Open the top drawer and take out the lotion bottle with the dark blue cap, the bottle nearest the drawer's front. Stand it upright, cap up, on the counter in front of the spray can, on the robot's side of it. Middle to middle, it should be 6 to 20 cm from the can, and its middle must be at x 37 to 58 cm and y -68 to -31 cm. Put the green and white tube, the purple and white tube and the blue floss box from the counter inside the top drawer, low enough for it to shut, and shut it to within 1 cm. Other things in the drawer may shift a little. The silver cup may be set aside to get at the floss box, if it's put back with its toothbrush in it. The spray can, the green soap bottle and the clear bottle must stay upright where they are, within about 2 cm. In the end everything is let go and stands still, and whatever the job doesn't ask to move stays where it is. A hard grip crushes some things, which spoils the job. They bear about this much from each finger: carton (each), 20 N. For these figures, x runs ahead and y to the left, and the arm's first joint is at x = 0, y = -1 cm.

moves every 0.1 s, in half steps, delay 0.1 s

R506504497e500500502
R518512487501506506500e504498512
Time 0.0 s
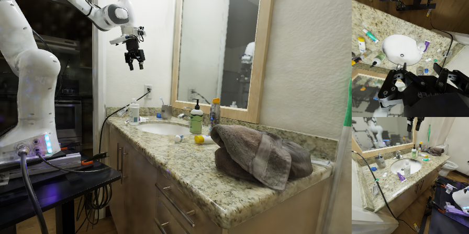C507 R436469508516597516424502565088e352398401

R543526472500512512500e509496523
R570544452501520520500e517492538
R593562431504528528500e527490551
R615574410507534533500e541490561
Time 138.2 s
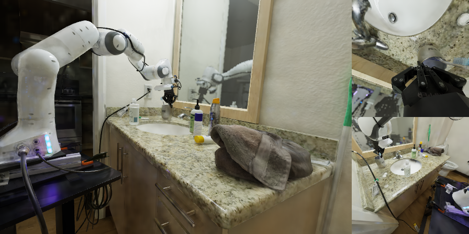C507 R486525582519597516413509548005e406441474

R497504494
R497504494
R497506494498500502519
R497506496500500502519
R497506496500500502518
R498498502502500500508
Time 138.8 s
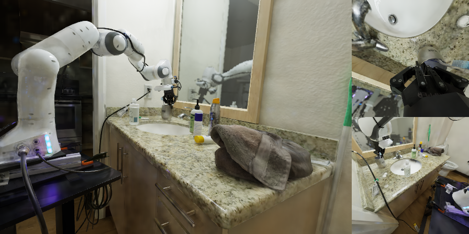C507 R485526581518597514413509548019e407441474

R496470503
R494448499
R487414494
R478386485
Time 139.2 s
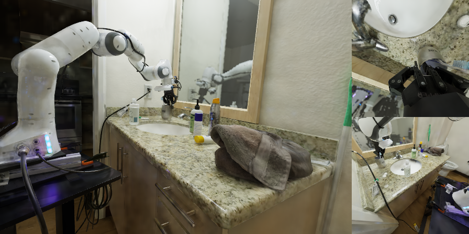C507 R486525581518597515413509548023e406441473

R476366471
R476358459
R477360451500498502540
R482366442501498504540
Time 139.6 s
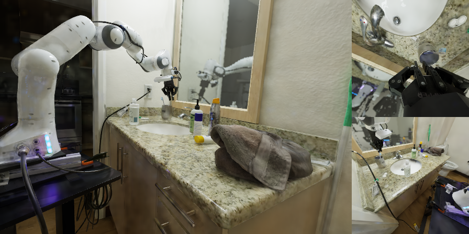C507 R485507579520597515413511548024e404434470

R483408450501498504540
R483448464501496506540
R479482479501496506540
R478500489501496506532
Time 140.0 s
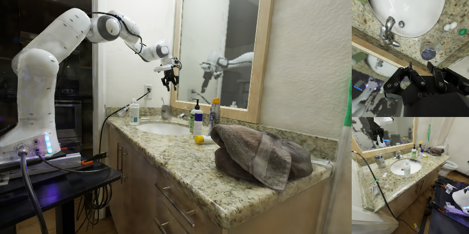C507 R486493574521597514414512549060e402427466

R479502493501496506523
R481498495503496506513
R481494497503496506500
R485490496505496503500
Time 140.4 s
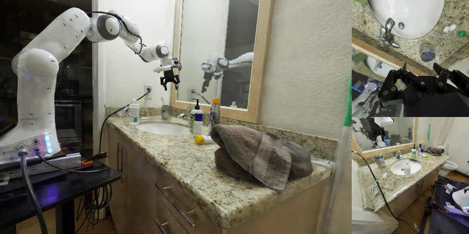C507 R484494573520597514413511548088e401426466

R492492497
R498496498
hold
R505504503
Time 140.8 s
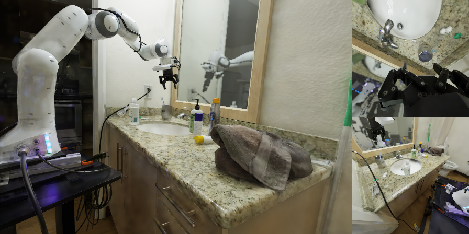C507 R483493572518597515412509547088e401424464

R505504505
R503502506
R503500506
R503500504
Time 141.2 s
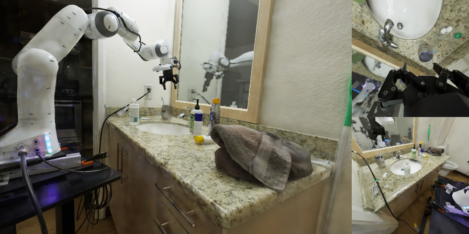C507 R483493572518597516412509547088e401424464

R503500504
R503500504
R503500504
R503500504
R503500504
R503500504
R503500504
R503500504
R503500504
R503500504
R503502504
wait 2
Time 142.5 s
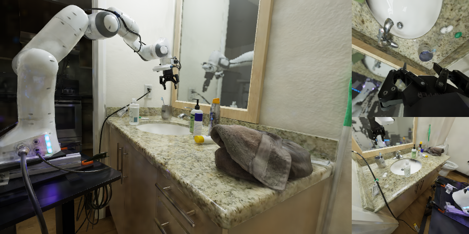C507 R483493572519597516412509547088e401424464

done
